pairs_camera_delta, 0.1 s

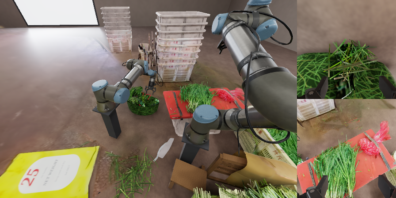R 506 -286 762, 18 38 91, 92 25 -29, 88. L 14 -64 1627, -18 98 8, 95 19 -23, 88. Camera 745, 0 -76 -65

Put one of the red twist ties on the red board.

L: position x=+2 y=+15 z=+9 rotation rx=-1.0 ry=+1.0 rz=+1.4
